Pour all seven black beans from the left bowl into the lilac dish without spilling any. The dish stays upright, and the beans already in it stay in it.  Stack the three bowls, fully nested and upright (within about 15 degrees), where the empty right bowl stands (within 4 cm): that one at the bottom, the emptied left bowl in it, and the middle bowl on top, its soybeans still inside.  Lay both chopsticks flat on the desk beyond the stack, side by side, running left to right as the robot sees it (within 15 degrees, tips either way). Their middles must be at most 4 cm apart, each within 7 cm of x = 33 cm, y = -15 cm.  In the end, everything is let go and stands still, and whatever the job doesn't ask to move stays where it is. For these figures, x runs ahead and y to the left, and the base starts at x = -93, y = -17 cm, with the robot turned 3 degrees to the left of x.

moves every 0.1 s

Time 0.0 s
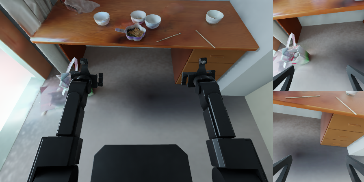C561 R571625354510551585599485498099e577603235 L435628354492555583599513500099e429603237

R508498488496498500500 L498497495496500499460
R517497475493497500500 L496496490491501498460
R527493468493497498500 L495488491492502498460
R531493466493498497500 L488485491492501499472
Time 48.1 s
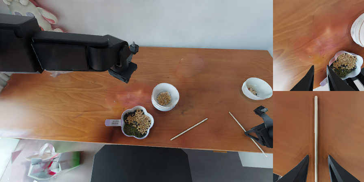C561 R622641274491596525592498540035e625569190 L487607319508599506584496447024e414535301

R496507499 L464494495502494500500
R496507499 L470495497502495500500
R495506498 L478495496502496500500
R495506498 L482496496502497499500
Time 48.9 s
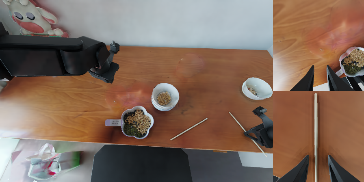C561 R622642274491596525592498540035e625569190 L471605318506599511589499455024e401532293

R495505499 L489497498501498500500e489502491
R497504499 L487497499e488502490
R497504498 L489498497500498499500
R497504498 L492497498
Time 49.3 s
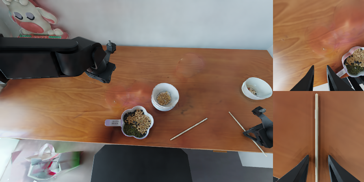C561 R622643274491596525592498540035e625570190 L468605318506599512590500457024e398533291

R497504498 L495497498
R497504498 L497497498
R497504498 L497497498
R497504498 L496497499
R497504498 L496497499
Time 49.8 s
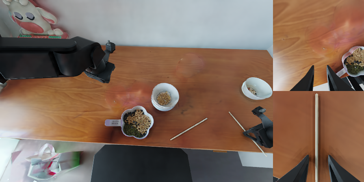C561 R622643274491596525591498540035e625570190 L467604318506599513590500457024e398533291

R497504498 L497498499
R497504498
R497504498
R497504498
R497504498
R497504498
R497504498
R497504498
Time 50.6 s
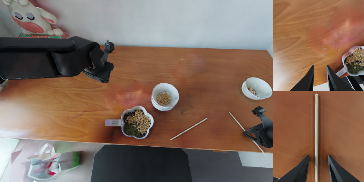C561 R622643274491596525591498540035e625570190 L467604317506599513590500457024e397533290

R497504498499501501464
R497504498499501501464
R500504498499501501479
R503501498
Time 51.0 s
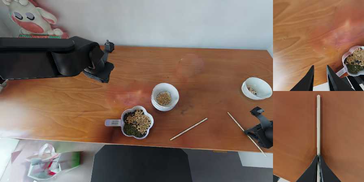C561 R620643274489596524591499542003e624570190 L467604317506599513590500457024e397533290

R503501497
R503501498
R503491498
R503480498
R503464501
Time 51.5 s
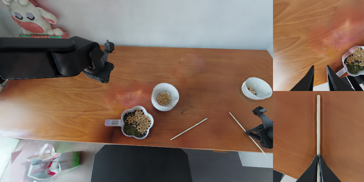C561 R620640273488597523592502539003e625569189 L467604317506599513590500457024e397533290

R502453503
R504452505503498497497
R504455506503497497497
R501472504502498498497
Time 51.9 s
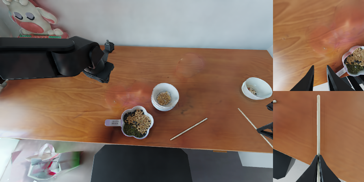C561 R620626273489596524592502538003e626564186 L467604317506599513590500457024e397533290

R503485504502498497497
R502492502
R502493502
R503493502
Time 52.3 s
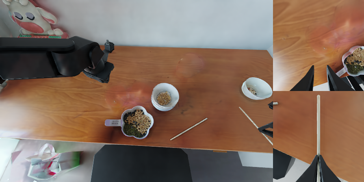C561 R620625273489596524592501539003e627563185 L467604317506599513590500457024e397533290

R503493502
R503494501
R502496501
R500498501
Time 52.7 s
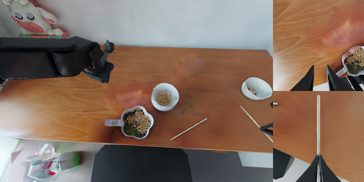C561 R621623274490596525592499539003e628562186 L467604317506599513590500457024e397533290

hold
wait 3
R489500509500494500497
R477500518501489500497
R469500526502487500497
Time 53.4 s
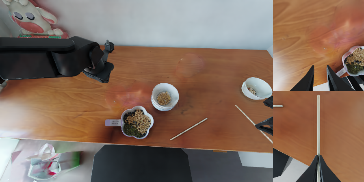C561 R617624276489596524589499545003e629562189 L467604317506599513590500457024e397533290

R468499526502488500497
R471501522501489499497
R471500523501490499497
R470500525501491500497e505507532
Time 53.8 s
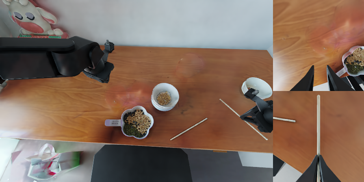C561 R604624286486596524581498559003e630567200 L467604317506599513590500457024e397533290

R471500525501491500497e505505532
R473500522500491499497
R471500524501492500497
R470501524501493501497
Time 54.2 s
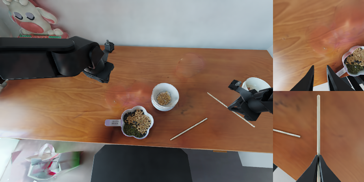C561 R595622296485596523573495568003e631570213 L467604317506599513590500457024e397533290

R468503523501493501497e496510533
R466506523500493501497e495509535
R470505521500493500497
R472503525501494500497
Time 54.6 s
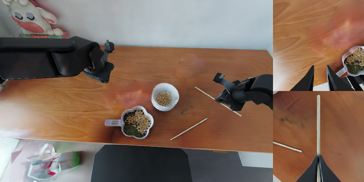C561 R584622304484596523566493575003e630573225 L467604317506599513590500457024e397533290

R466505524500493502497e489511536
R466504523500493502497e491506537
R471503522499493500497
R468504524499493501497
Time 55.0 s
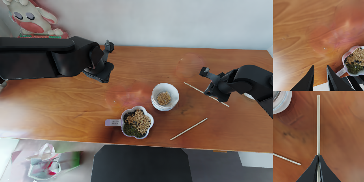C561 R574622313482596522558492581003e626575238 L467604317506599513590500457024e397533290

R465504525500493502497
R467504524500493501497e487502537
R469504525500493500497e488497539
R471503523500493499497
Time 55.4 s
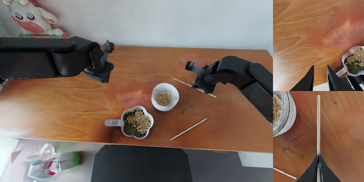C561 R563622322480596521550491586003e621576251 L467604317506599513590500457024e397533290

R468503524500494500497
R464504523499492501497
R467503524500493501497e482495537
R469502526500494500497e482490538
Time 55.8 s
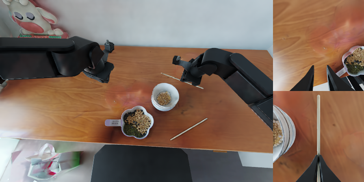C561 R552622331478595520541491591003e613577263 L467604317506599513590500457024e397533290

R471503524499492498497
R467502523499493500497
R465503523500493500497
R467503524500492500497
